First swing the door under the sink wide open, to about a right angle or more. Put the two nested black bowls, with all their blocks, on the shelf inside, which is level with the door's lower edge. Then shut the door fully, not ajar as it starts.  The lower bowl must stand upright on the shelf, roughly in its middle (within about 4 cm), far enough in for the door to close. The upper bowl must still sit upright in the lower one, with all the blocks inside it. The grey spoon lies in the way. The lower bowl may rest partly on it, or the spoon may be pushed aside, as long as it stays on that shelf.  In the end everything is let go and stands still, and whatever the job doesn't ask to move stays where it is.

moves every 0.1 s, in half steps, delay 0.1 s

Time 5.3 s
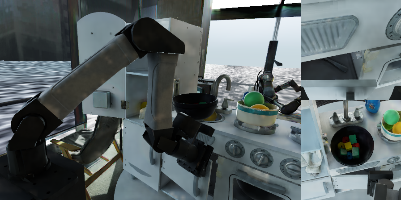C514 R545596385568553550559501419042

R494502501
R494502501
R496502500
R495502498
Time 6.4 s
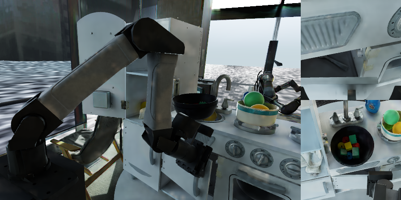C514 R544597385567554550559501420035

R503498501502498499465
R503498501502500499479
hold
hold
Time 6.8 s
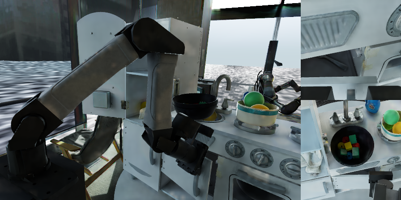C514 R545597384568554550559501419010

hold
R483498490499510503500
R464498481498524505500
R440498471495538509500
R426496469492546512500
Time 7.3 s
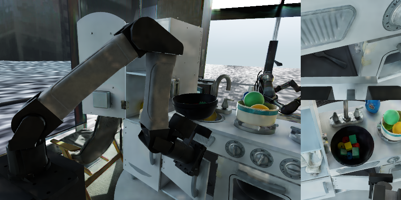C514 R540597382571556543551502414010

R419496469492550512500
R417496473492550512500
R413496480492550512500
R411494486493550514500
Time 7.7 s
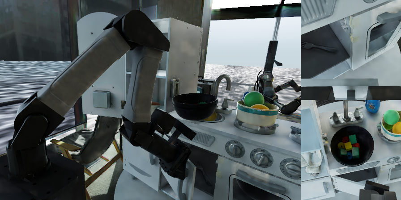C514 R527597377576562522526501404010

R438494492494534511500
R438494496496532510500
R432494503496534510500
R438492503497528508500
